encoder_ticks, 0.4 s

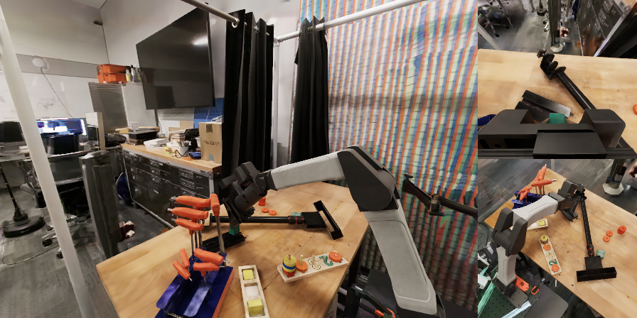R joints 3 114 91 -22 -3 -3, 518 29 67, 70 8 -71, 12 -99 0, 28. Camera 62 454 470, 69 -68 -24, -71 -71 -2
2077,3349,3087,1795,2014,2012,28

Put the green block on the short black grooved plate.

2081,3369,3083,1818,2012,2010,17
